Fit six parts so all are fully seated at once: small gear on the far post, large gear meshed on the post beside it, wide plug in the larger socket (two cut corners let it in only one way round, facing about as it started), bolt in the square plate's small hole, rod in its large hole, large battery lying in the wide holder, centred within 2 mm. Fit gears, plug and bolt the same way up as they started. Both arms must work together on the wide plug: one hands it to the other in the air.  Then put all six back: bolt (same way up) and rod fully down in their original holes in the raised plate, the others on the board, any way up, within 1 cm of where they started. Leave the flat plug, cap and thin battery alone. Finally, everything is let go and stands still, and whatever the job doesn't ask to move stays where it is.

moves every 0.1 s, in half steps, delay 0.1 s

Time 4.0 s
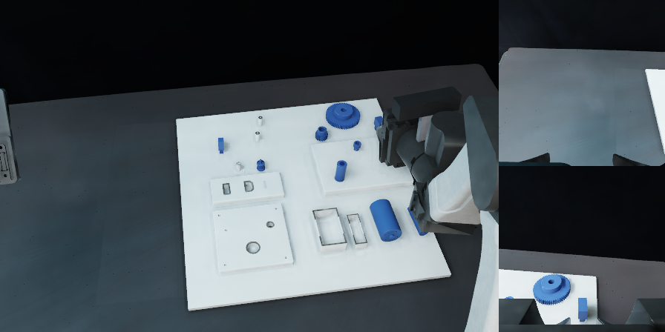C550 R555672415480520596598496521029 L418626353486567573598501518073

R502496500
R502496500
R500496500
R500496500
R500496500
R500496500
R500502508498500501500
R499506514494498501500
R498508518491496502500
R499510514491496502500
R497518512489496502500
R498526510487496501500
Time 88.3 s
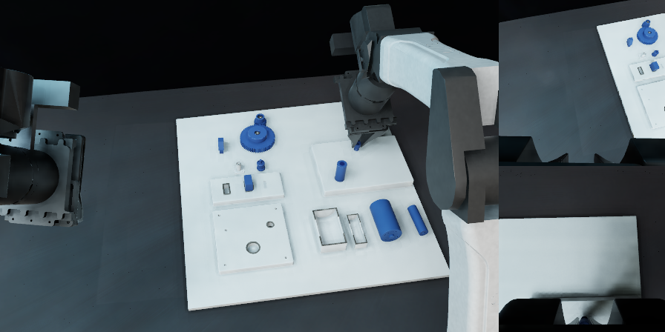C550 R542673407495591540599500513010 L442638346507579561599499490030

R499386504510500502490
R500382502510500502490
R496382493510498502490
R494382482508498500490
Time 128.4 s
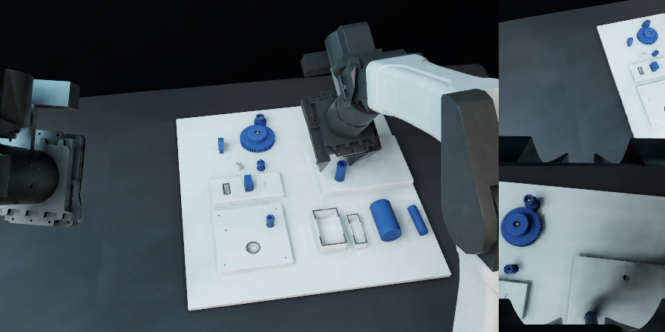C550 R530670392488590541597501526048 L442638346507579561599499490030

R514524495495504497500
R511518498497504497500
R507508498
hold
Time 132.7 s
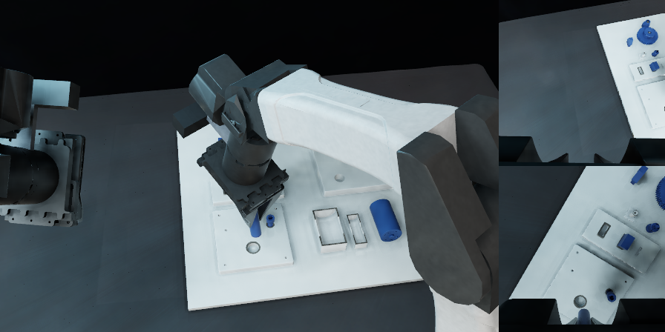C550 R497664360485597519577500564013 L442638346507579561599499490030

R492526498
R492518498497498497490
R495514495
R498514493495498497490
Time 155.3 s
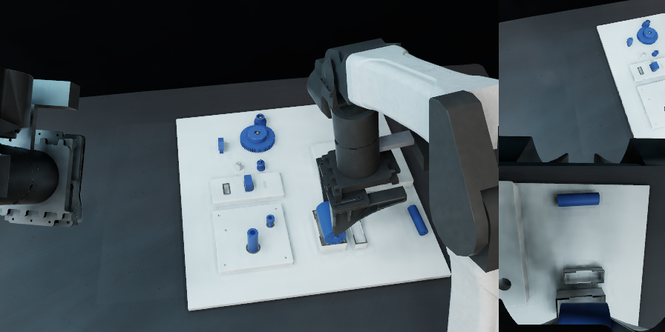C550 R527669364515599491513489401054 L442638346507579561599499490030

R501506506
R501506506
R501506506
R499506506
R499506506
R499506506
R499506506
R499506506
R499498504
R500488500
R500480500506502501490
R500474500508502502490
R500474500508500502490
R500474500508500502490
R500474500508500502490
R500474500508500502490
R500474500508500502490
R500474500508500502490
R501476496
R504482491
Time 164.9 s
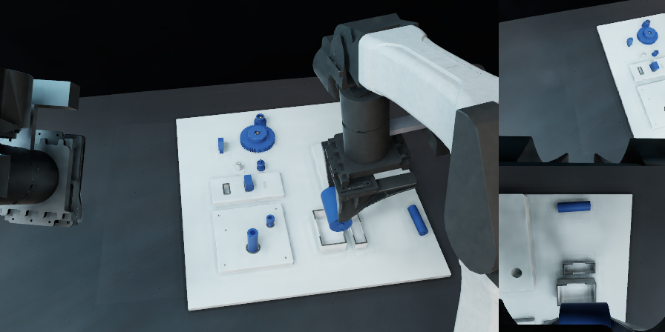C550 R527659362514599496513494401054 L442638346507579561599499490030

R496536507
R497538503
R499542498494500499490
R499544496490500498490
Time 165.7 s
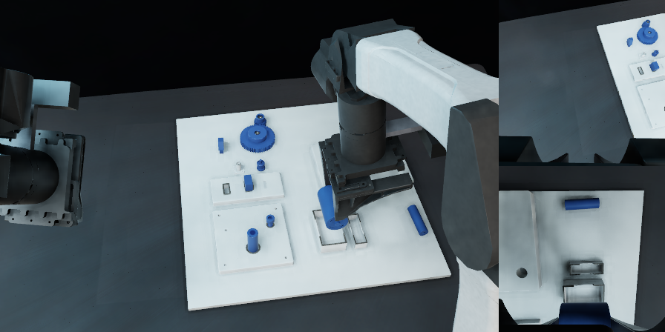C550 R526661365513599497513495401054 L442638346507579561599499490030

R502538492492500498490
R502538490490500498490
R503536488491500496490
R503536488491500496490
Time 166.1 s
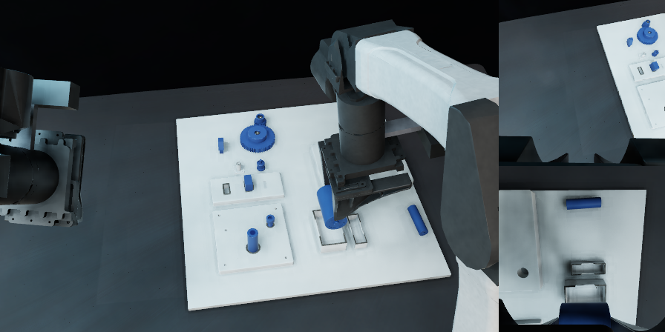C550 R526662365513599497513496401054 L442638346507579561599499490030

R503534488491500496490
R502530490492500498490
R501518494
R500506500
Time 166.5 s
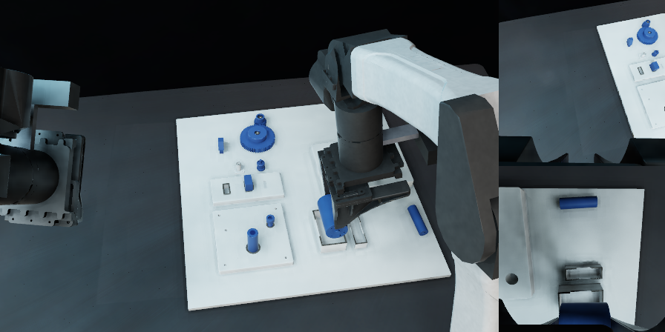C550 R527666363515599493513491401054 L442638346507579561599499490030

hold
hold
hold
hold
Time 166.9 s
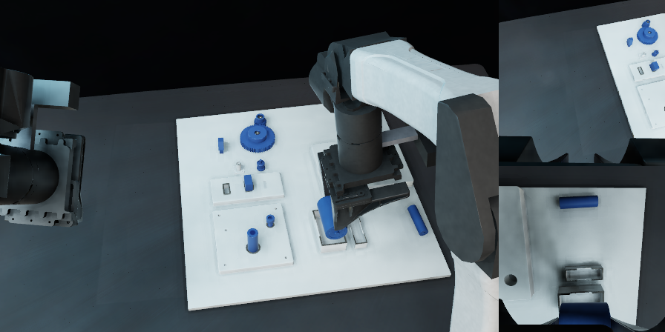C550 R527666364514599494513492401054 L442638346507579561599499490030

hold
R500502500
R500506500
R500510502498500500490
R500514502
R499514504
R499510506
R498508508
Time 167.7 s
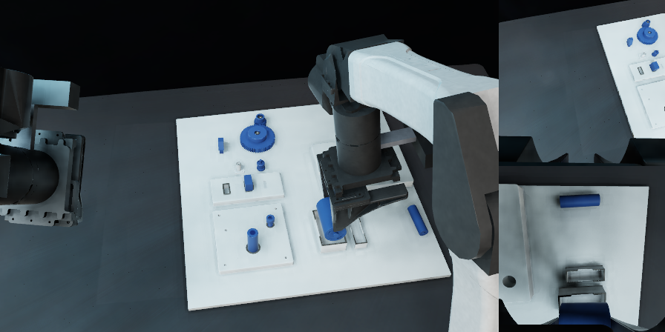C550 R527668364514599493513491401054 L442638346507579561599499490030

R500506508502500500490
R498506508
R499506506500500500490
R500510502
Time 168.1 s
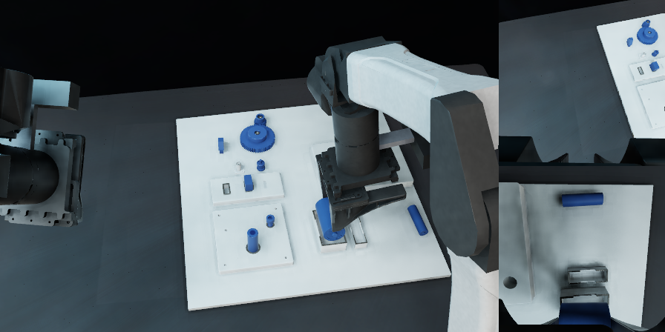C550 R526669365514599493513491401054 L442638346507579561599499490030

R500512502
R500508502
R500506502
R500506502
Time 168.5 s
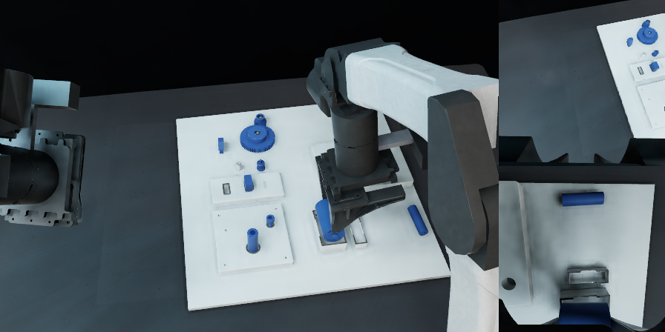C550 R526670365515599493513491401054 L442638346507579561599499490030

R500506502
R500506502
R500504502
hold
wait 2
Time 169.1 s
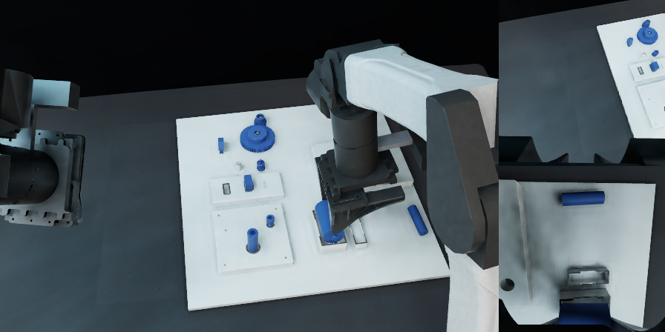C550 R526670365515599492513490401054 L442638346507579561599499490030

R502502500504500499490
R502502500508500500490
R502504500514500501490
R502496500520498503490
R501492502520498503490
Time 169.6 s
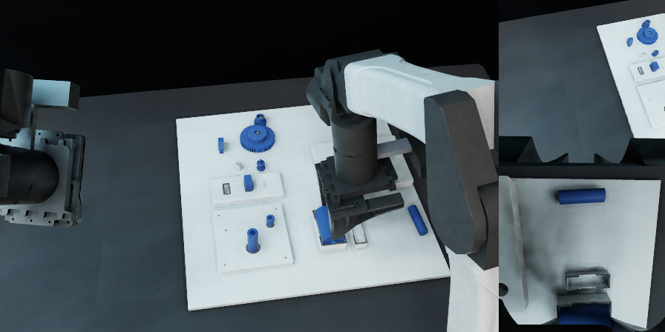C550 R526673364514599494513492401054 L442638346507579561599499490030

R501496502514498501490
R501498502508498500490
R501502502507498498490
R501502502507498498490
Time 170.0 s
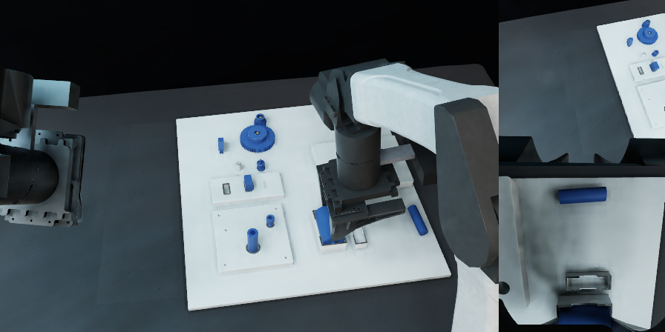C550 R526674364512599499513497401054 L442638346507579561599499490030

hold
hold
hold
hold
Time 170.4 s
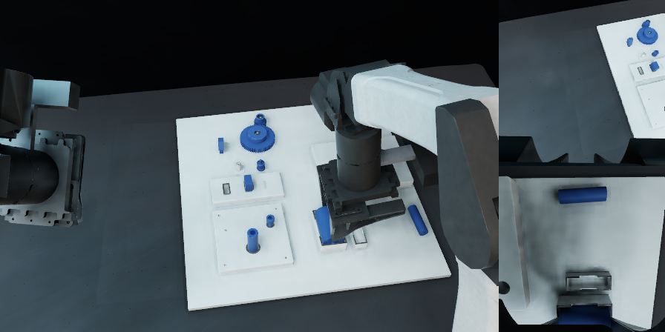C550 R526674364512599499513498401054 L442638346507579561599499490030

R500500502504498499520
R500502502504498499520
R500500502504498499516
R500494502
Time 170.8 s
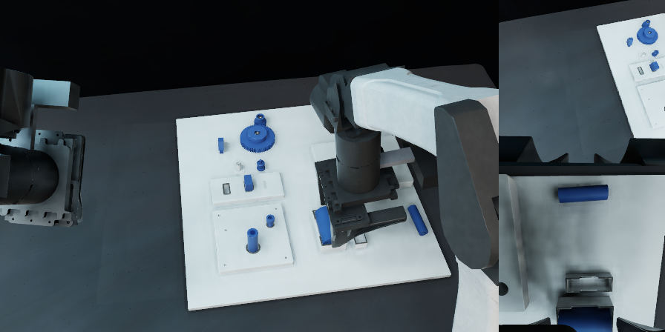C550 R526675364512599500513499401075 L442638346507579561599499490030

R502490500
R504490499
R504492499
R504482499
R504472499
R504462499
R504450499
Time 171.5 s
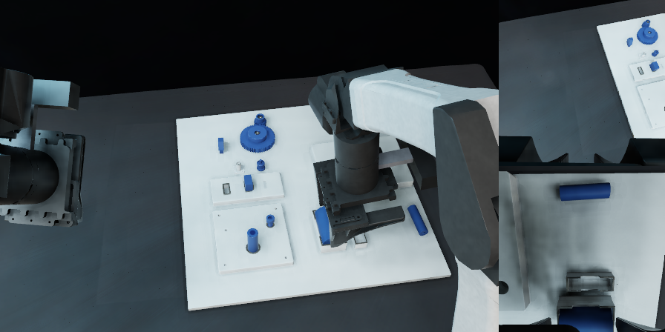C550 R526675364512599500514499401074 L442638346507579561599499490030

R501444502
R501442502
R502454500
R504468499
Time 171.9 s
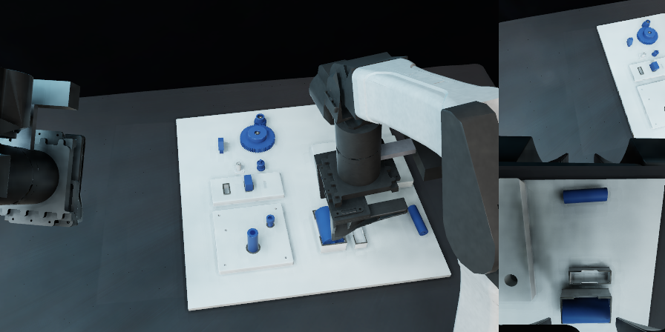C550 R526670365512599501514499401074 L442638346507579561599499490030

R505476497
R502478499
R504478501
R502478500
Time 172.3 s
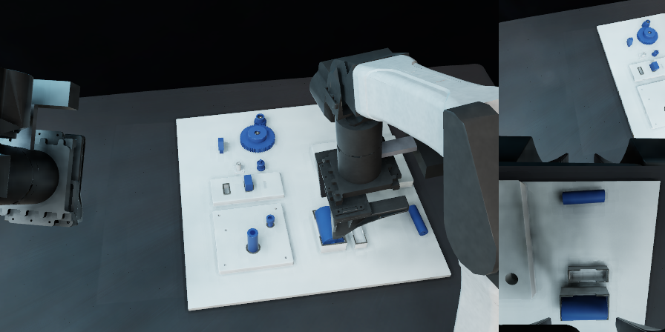C550 R526669364512599500514498401074 L442638346507579561599499490030

R501480502
R501486502
R502492500
hold
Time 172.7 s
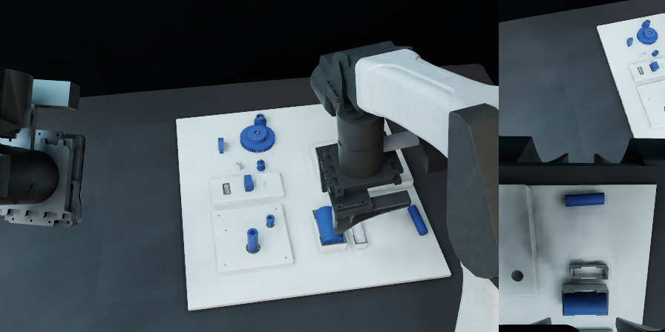C550 R526666364512599501514500401074 L442638346507579561599499490030

hold
hold
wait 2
R496464507506498501500
R493428513514494503500
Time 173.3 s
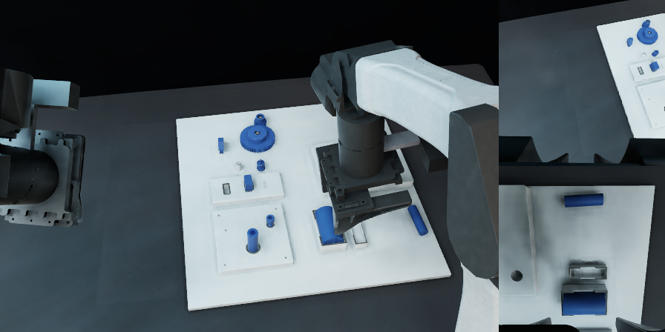C550 R526666364513599501514499401074 L442638346507579561599499490030

R484428515518480502500
R477448509518466500500
R478484490510456494500
R479510483502452492500
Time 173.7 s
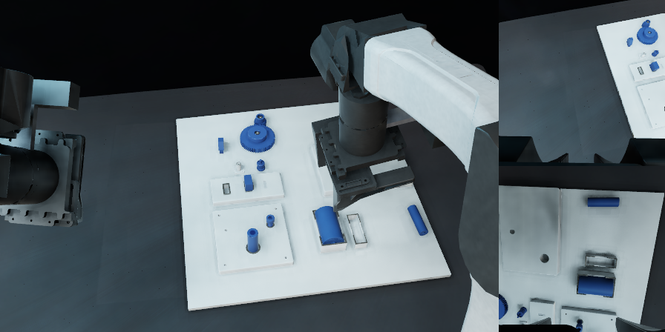C550 R524655366510599513527510404074 L442638346507579561599499490030

R481516485502450492500
R482516488504450493500
R480518487506448491500
R480520487506448491500
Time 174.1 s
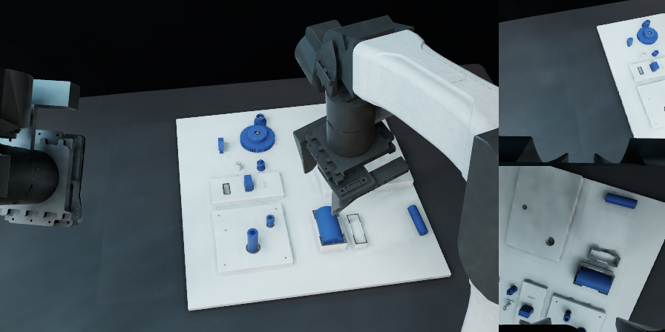C550 R521655364510598516547509412074 L442638346507579561599499490030

R480520489508448494481
R481520491508448494481
R481518493508448494485
R479518493508448494500
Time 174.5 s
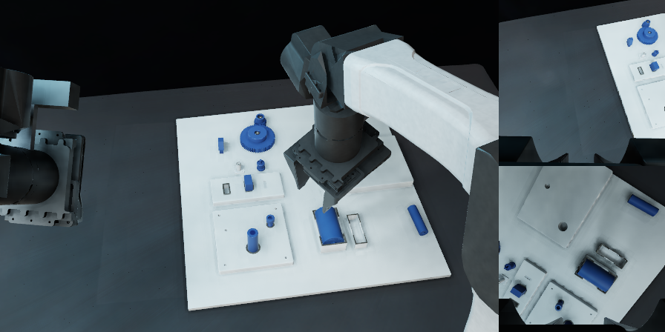C550 R519655362508597521568510427050 L442638346507579561599499490030

R477520492510446494495
R477520492510446494505
R477520492510448494500
R476518496509448496500
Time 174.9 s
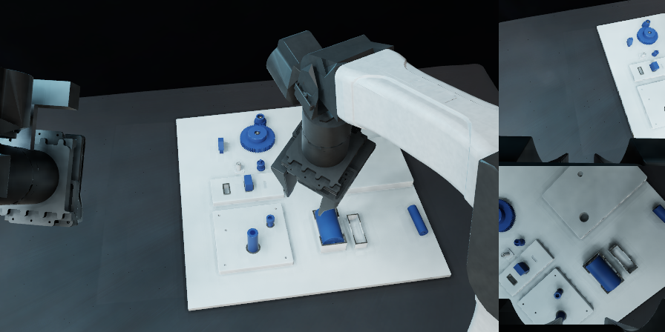C550 R516655361505596526585510448048 L442638346507579561599499490030

R477518494509448496500
R475518494507446496500
R471518491507446498500
R469518491507446498500
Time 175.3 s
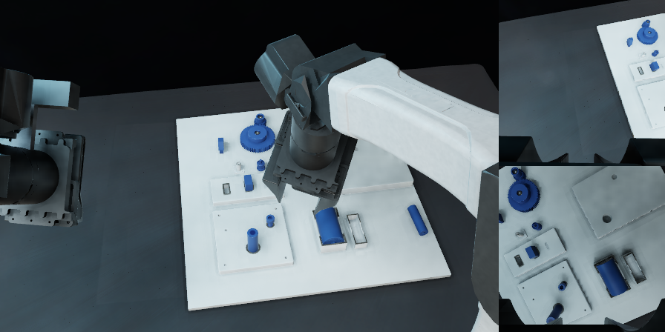C550 R513655361501595532596508474048 L442638346507579561599499490030

R470520489507446498500
R468518488506446499500
R466518488506444501500
R466518486504444501500
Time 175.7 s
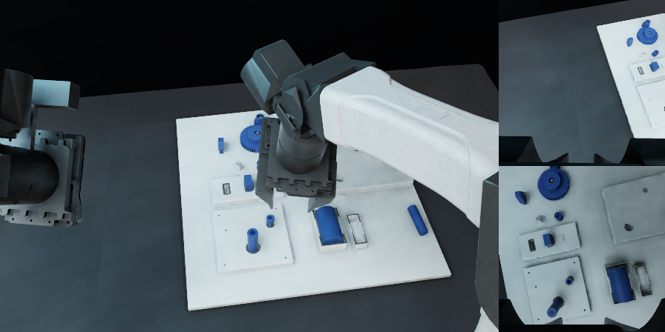C550 R510656360497593535600505496048 L442638346507579561599499490030

R464518485504444501500
R464518485504444501500
R463520483504444501500
R465520483504444501500
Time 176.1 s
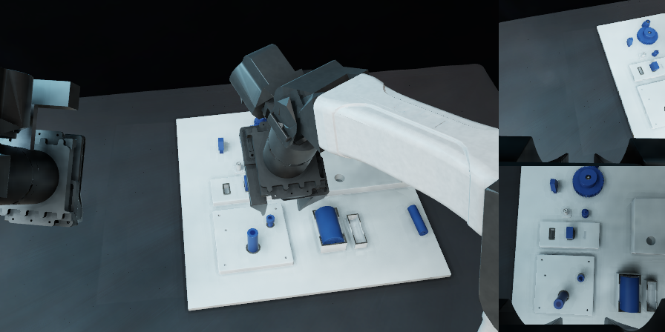C550 R507656359490592537598502521048 L442638346507579561599499490030

R465520483504442501500
R465520483506442501500
R464534485502446500500
R464550485497448497500
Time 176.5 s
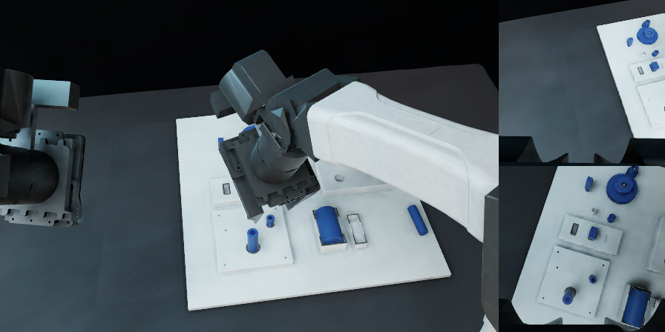C550 R503656358483592536589499546048 L442638346507579561599499490030

R467558490496458499500
R470566495494468499500
R476578496492480500500
R478580499490486500500
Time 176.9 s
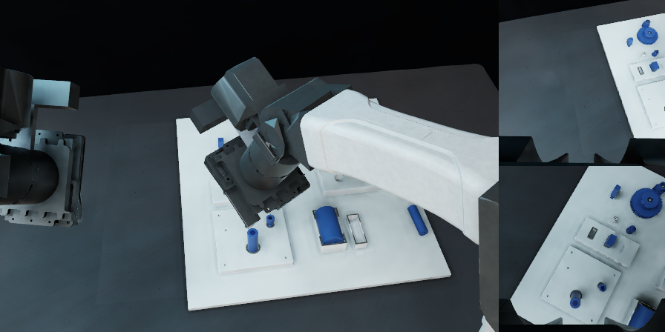C550 R500658359477591535580496561048 L442638346507579561599499490030

R481568495489492502500
R481564495491494502500
R483562496493494502500
R485566494491494502500
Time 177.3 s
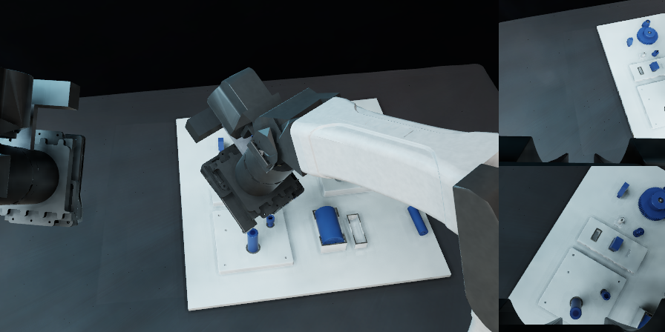C550 R498662360477591535578496562048 L442638346507579561599499490030

R486562490489494502500
R488560489491496502500
R489560487491496502500
R491558486491496502500
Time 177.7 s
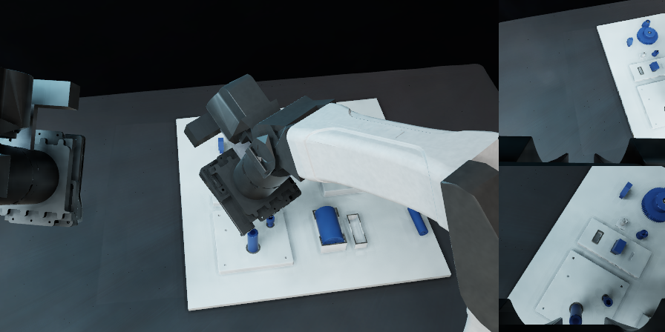C550 R498666361476591535578496563048 L442638346507579561599499490030

R491556486491496502500
R489554487491496502500
R491554486491496502500
R491552486491496502500
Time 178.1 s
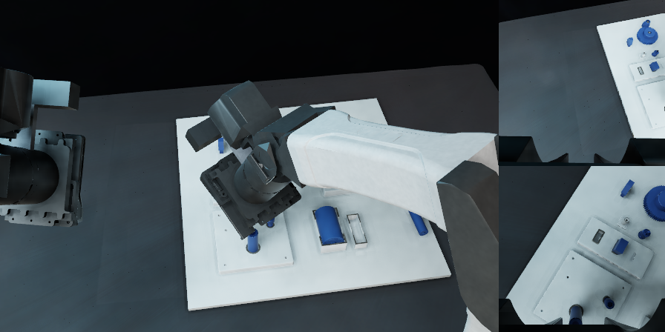C550 R498667361476590536578496563048 L442638346507579561599499490030

R492550484489496502500
R492546484489496502500
R491546486489496502500
R492546484489496502500
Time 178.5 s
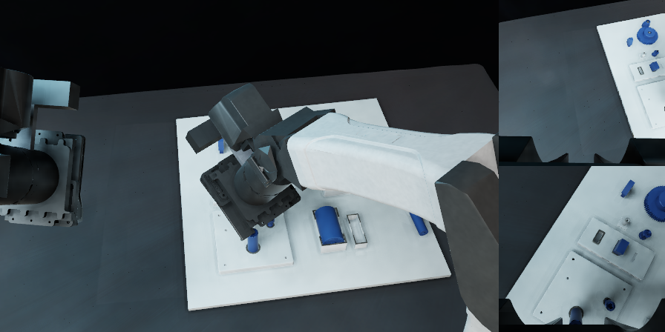C550 R497668361475590536578496563048 L442638346507579561599499490030

R496540485490496500500
R497524489494498501500
R495506497
R494498501
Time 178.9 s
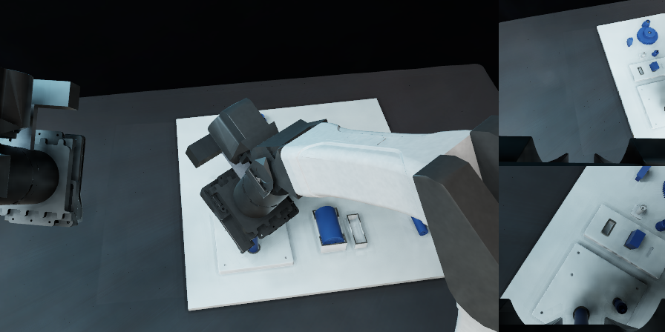C550 R497674359475592531577499564048 L442638346507579561599499490030

R498498501
hold
hold
hold
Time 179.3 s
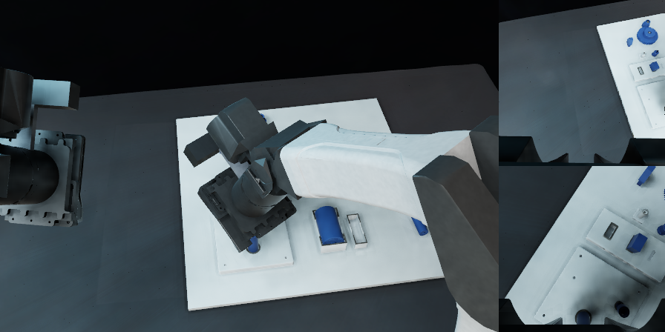C550 R496673359474591532576499565048 L442638346507579561599499490030

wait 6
R502500499500500500460
R502498499500500500460
R502498500500500500472
R501496502500500500492
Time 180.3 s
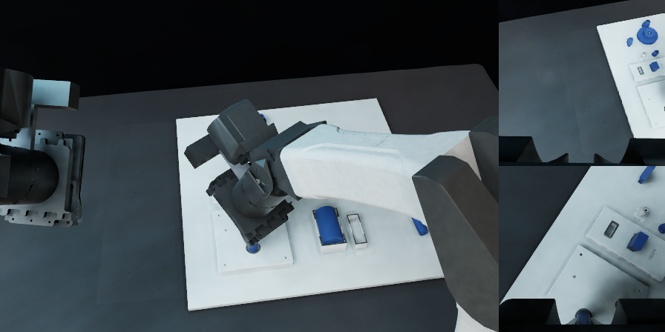C550 R496674359474591531576500565014 L442638346507579561599499490030

R501496502500500500493
R501496502500500500493
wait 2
R494460507505500503490
R489424512511500507490
R491408510509500506490
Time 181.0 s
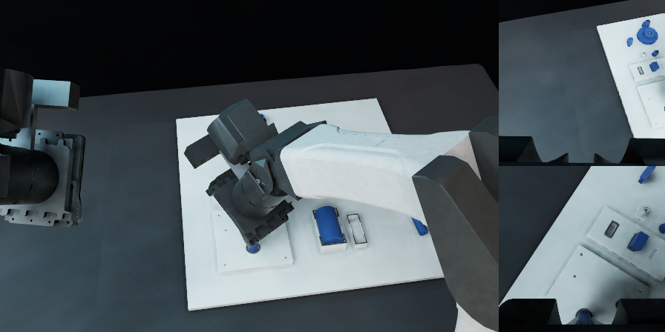C550 R496673359474591531576500565013 L442638346507579561599499490030

R496400509509500506490
R501406506507500504490
R507420498
R534450512493510494490
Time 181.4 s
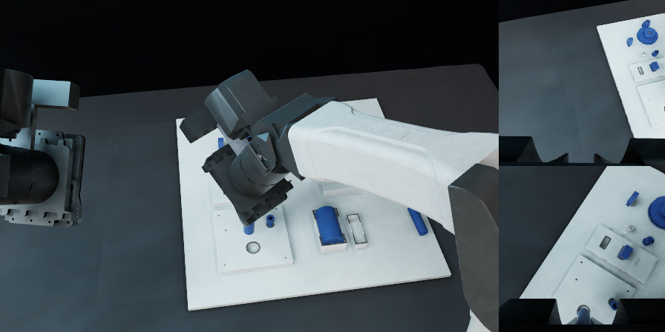C550 R495662360471589534576500565013 L442638346507579561599499490030

R557474530488518491490
R561488537486520490490
R567502545484522490490
R566510543483522492490
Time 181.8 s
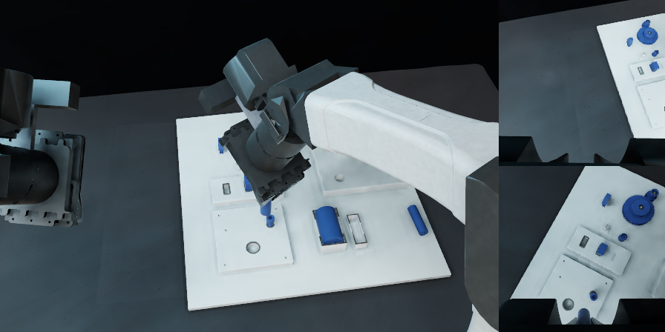C550 R502656365477591534582500557013 L442638346507579561599499490030

R569508547483522492490
R549502536489516495490
R544500539491514496490
R548500540488516497490
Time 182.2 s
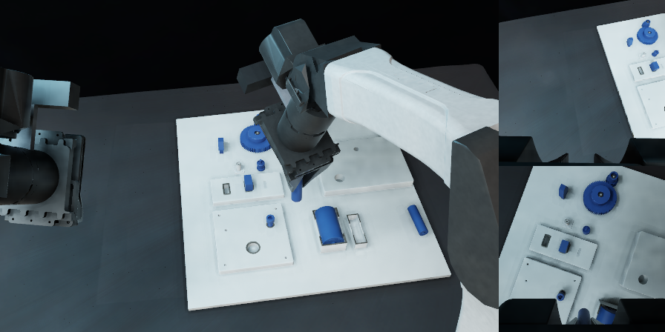C550 R514658373485594530589500545013 L442638346507579561599499490030

R560502551486520497490
R548502540490516498490
R552502539489516495490
R550502539487516495490
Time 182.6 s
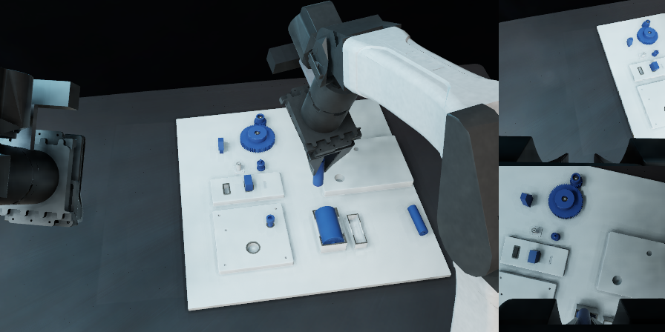C550 R522658379489595528594500535013 L442638346507579561599499490030

R556502550487518495490
R548504538491516496490
R542516531491514496490
R529524525491510496490
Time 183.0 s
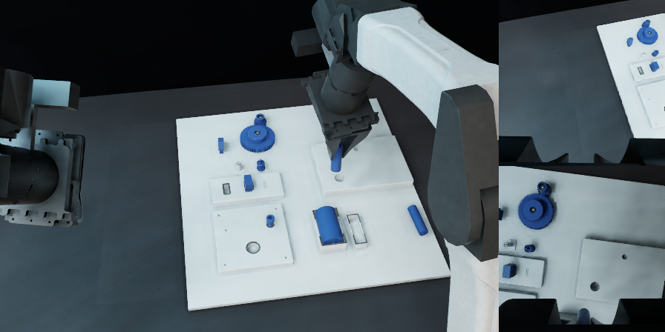C550 R530658386493596525596500526013 L442638346507579561599499490030

R521528534493508496490
R516522528495506497490
R515520522497504497490
R510518519
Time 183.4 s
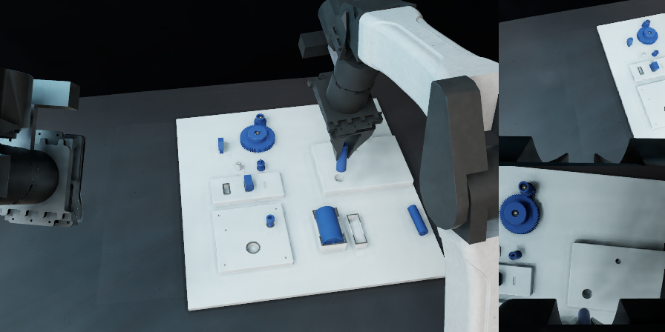C550 R532662389494597522597500524013 L442638346507579561599499490030

R506520520
R504522519
R503522521499502498490
R503520521
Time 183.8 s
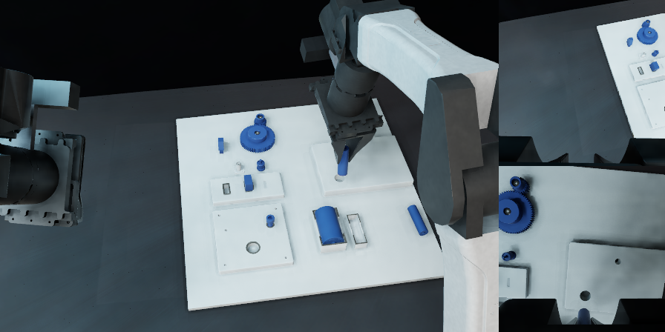C550 R532664389495598519597500523013 L442638346507579561599499490030

R503516521
R503514521
R503514521
R503514521502502499490
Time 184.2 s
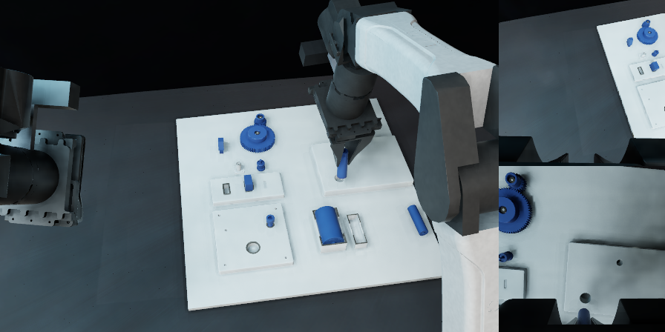C550 R532666389495598518597500523013 L442638346507579561599499490030

R503516521
R503514521
R503510521
R503508521
R503508521
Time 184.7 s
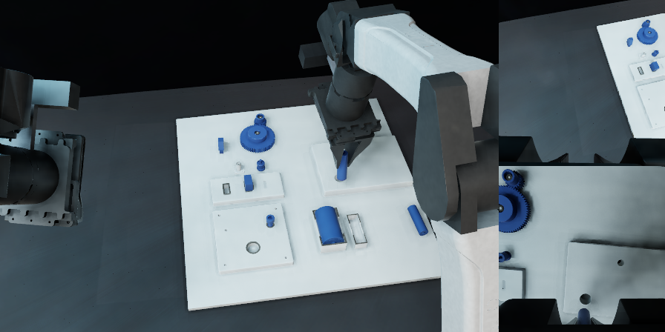C550 R532667389496598517597500523013 L442638346507579561599499490030

R503506521
R502502519
R501496513
R501496506
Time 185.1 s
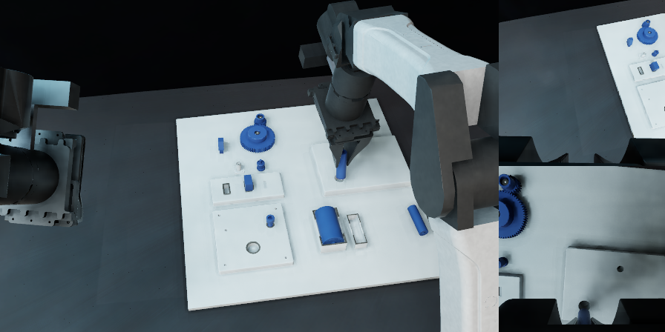C550 R532668391495598518597500523013 L442638346507579561599499490030

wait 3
R500504498498500500490
R500510498496500499490
R500514498
R501516496
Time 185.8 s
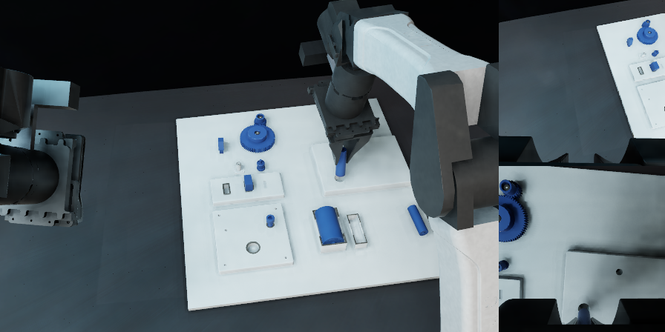C550 R532668392495598519597500523013 L442638346507579561599499490030

R503516497494500499490
R501514496
R501514496
R501508494
